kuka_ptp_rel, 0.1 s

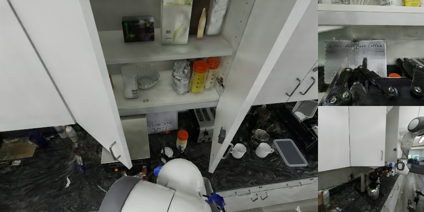R joints -17 27 -1 -141 153 101 4, 627 -85 382, 99 14 -1, 14 -99 1, 80. Camera 153 -60 1166, 70 6 -72, 9 -100 0

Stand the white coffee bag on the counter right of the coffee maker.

PTP_REL {A1 0.05, A2 -3.34, A3 0.51, A4 0.69, A5 0.27, A6 4.09, A7 1.46}
GRIP(80.2)
